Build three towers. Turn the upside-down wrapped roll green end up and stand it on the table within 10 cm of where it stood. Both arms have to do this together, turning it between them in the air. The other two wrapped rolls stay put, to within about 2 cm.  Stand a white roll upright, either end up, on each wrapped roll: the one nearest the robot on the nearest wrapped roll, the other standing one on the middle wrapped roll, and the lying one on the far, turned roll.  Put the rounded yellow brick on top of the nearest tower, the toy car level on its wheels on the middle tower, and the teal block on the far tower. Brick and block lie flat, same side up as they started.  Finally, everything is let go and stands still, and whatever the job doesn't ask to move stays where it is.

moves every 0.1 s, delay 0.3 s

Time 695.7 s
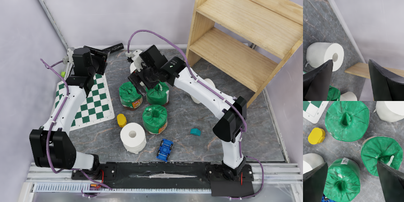C560 R489681372450576541563501577080 L447670402502540592537415537057

R541493492497510498500 L509512489488504512500
R542491491497510498491 L508517488487503512505
R543491490497510499491 L508521487485503513505
R550493489496512498493 L511524486483504515500
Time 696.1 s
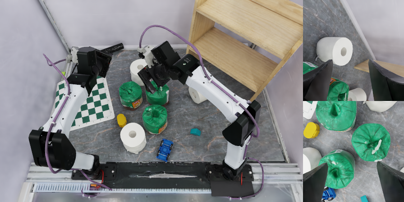C560 R502674371453576545570501572080 L450671399500548588547422543057

R542495491497510498500 L509522489486504512500
R542493490498511499500 L507524488485504513500
R542495488497511499500 L505525485484504514500
R550497487496512498500 L509524484483504515500
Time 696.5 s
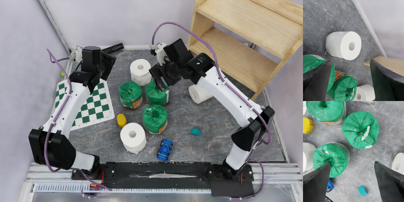C560 R511671370456576548574501567072 L452673396498555584553430548061

R541497490497511498500 L508520487486504513500
R541497488498511498500 L506521485486504513500
R541498486497511498500 L504522484485504514500
R549500484497513498500 L507523482483505515500
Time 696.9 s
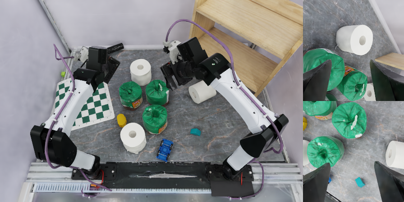C560 R523666368460576552580501559072 L456677392495564577561441553061

R540500488497511499500 L506519486486504513500
R540500486498511499500 L505521483485504514500
R540500485498511499500 L503521481484504515500
R547502483497513499500 L506522479483505516500
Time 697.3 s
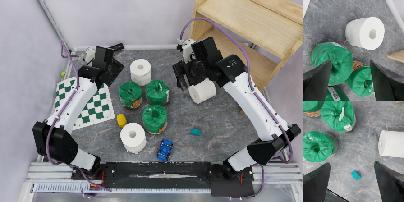C560 R532663366464575556584501553072 L457680389492569572566450556061

R538503485497511499500 L504519483486504514500
R537501483498511499500 L502520480485504514505
R537503482498511499500 L501520479485504515505
R545504481498514499500 L504520477483505516500
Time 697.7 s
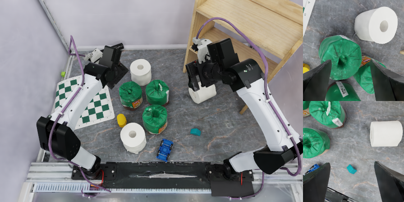C560 R544660363469574560589500545072 L460684386488575565572461558061

R536505484498512499500 L503517481486504514500
R535503482499511499505 L501518480485504514500
R535504480499511499505 L499517478486503515500
R542506479499514499505 L501518477485504516500
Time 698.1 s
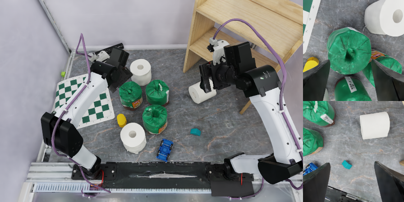C560 R556656358476571566594500534072 L463688381483581557578475558066

R533506482498511499500 L501515480487503514500
R528506481499509499500 L498513483489502512500
R524508484498508499500 L496509486491501510500
R524510484498508499500 L496507488492500509500
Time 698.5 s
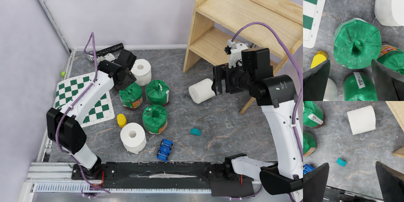C560 R565654354483569570597500524076 L465691377479583551581486557066

R522509485498507499500 L497507489493500509500
R517509487498506499500 L498508491493500508500
R513509490498504500500 L497507491493500508500
R510511492497503500500 L497506492494500507500
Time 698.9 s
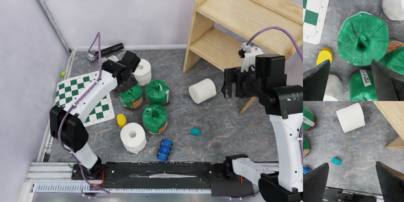C560 R573653350490567574599499514077 L465692375476585547582492556066

R509511493497503500500 L496505493495500507500
R508511492497502500500 L496505493495500506500
R507511492497502501500 L496505494495500506500
R507511492497502501500 L496505494495501506500
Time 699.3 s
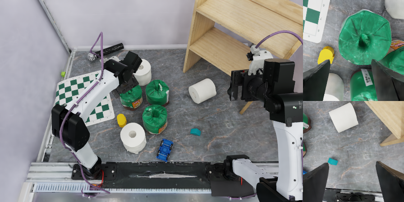C560 R578652348495565576600498509077 L466693374474585546583495556066

R505511494497502501500 L497505494496501506500
R502511496496500501500 L497503495497500504500
R500512497496500501500 L498501497498500502500
R500512498496500501500 L498499499
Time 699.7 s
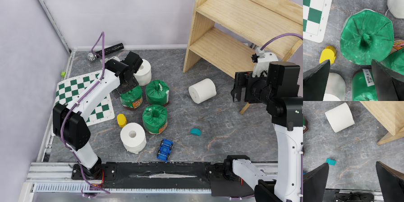C560 R580651346498564577600497505077 L465694374472585544583498556066

R499512499496500501500
R499511499496500501500
R499509499497500501500
R499505499
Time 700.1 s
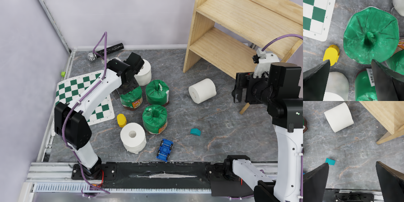C560 R581652345498564577600497505077 L465694372470586542583502556066

R500503500
R500501500
hold
hold
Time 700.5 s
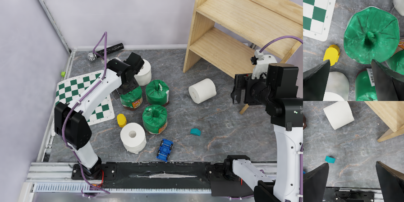C560 R580654345498566575600498505077 L465694372470586542583502556066

hold
L499504503
L497507506
L493516511
L489524515
L490524511
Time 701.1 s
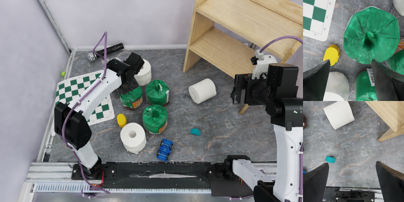C560 R580654345497566575600498505077 L465694373470585543583501556066

L494525509
L498524507499503500500
L497525506499503500500
L497520505
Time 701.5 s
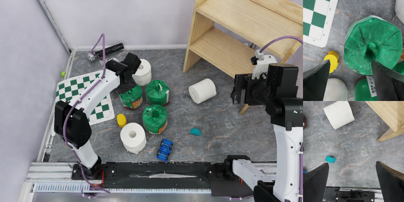C560 R580654345497566575600498505077 L462698376469585542582501558066

L498518505
L499516503
L499517502499503500500
L498518501498502500500
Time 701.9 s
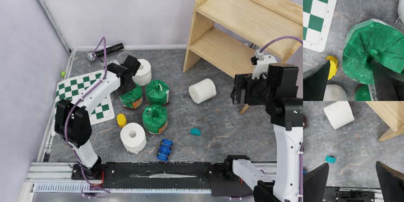C560 R580654345497566575600498505077 L461703377469585543582501557066

L498517501498502500500
L498516501
L498516500498502500500
L498514500498502500500
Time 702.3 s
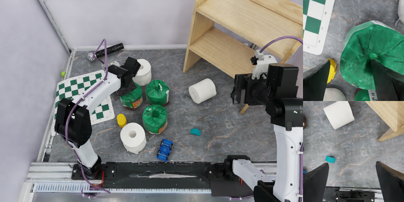C560 R580654345497566575600498505077 L461706378469585544582500557066

L498511499498502500500
L498509499498502500500
L498508498497502500500
L498508498497502500500
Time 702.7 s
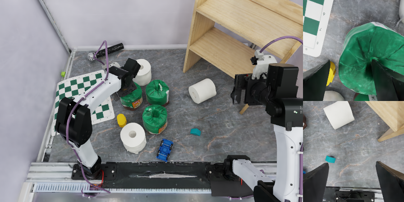C560 R580654345497566575600498505077 L461708379469584544582500557066

L498508498497502500500
L498508497497502500500
L500506498
L501503499
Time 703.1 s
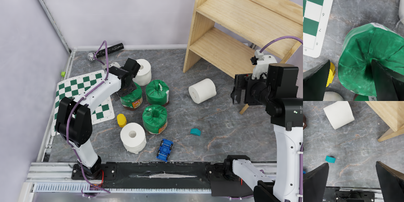C560 R580654345497566575600498505077 L461709379469585544582500557066

hold
hold
hold
hold
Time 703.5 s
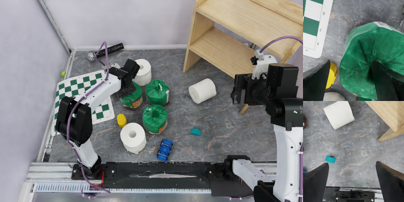C560 R580654345497566575600498505077 L461711378470586542583502555066

L500499500501500500460
L500499500501500500460
L499499499500500500460
L499500498500499500464
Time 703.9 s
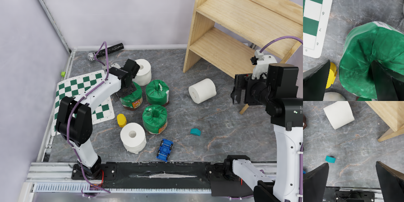C560 R580654345497566575600498505077 L461711379470586542583501555060

L499499498500499500465
L499499498500499500465
L499499498
L499499498
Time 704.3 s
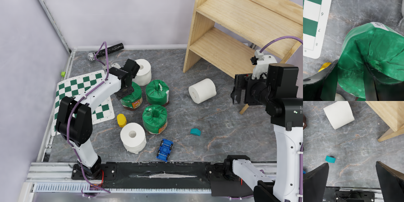C560 R580654345497566575600498505077 L461711379471585543583501555036

L499499499
L499499499
L499499499
L499499499
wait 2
L499494499
L499490500
L499479500
L499468501
L493460506499499501490
L488456515499497501490
L477465523497495501490
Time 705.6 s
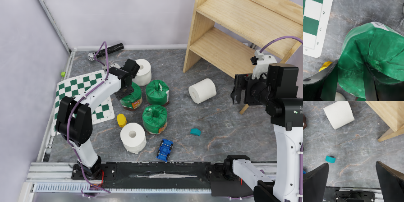C560 R580654345497566575600498505077 L460709377469586540583504556036

L468480526494495503490
L469494522492497504490
L471499524494501504490
L475499529497503502490
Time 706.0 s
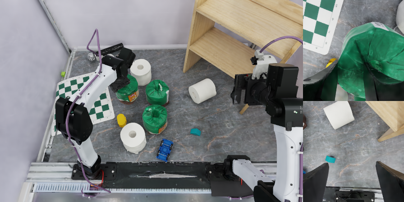C560 R580654345497566575600498505077 L454697383466586538579503562036

L476497534500504501490
L477497541503505501490
L479500545505507501490
L484500547506508500490
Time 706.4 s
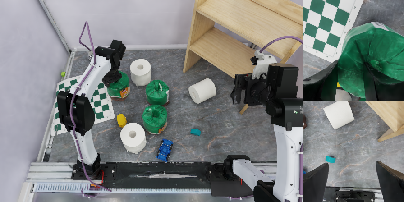C560 R580654345497566575600498505077 L445698388462587531576510564035

L490500554509509499490
L494498557510509499490
L498498556511509498490
L500496546510508498490
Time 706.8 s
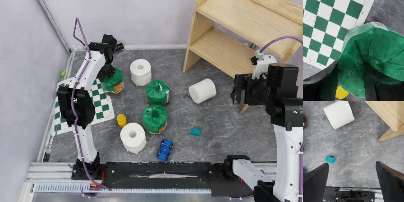C560 R580654345497566575600498505077 L437700398462587531577512563035

L503496540509507498490
L504496536508507498490
L506496536508506498490
L506497533507506497490
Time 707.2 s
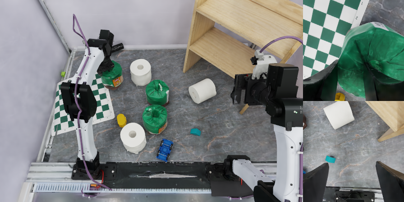C560 R580654345497566575600498505077 L435702408464586535580509560035

L504497530506505498490
L503496527506505498490
L503495523506504498490
L503497519504504498490
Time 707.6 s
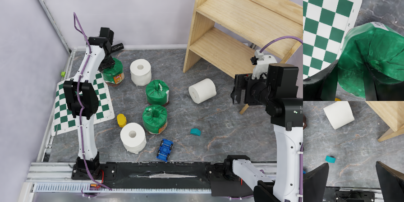C560 R580654345497566575600498505077 L436703414466586538582506558035

L504498519504504497490
L504498519503504497490
L503498516503504498490
L503497514503503498490
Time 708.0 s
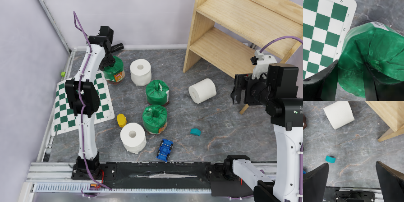C560 R580654345497566575600498505077 L437704417468586539582504557035

L502496511504503499490
L502494512504503499490
L502494512505503499490
L502494512504503499490
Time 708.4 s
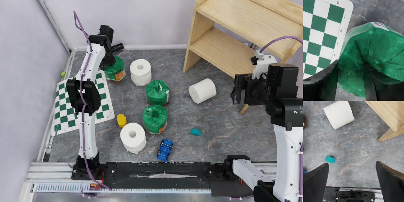C560 R580654345497566575600498505077 L437705419470587539583504556035

L502494512504503499490
L501495511504502500490
L501498507503501500490
L500500504
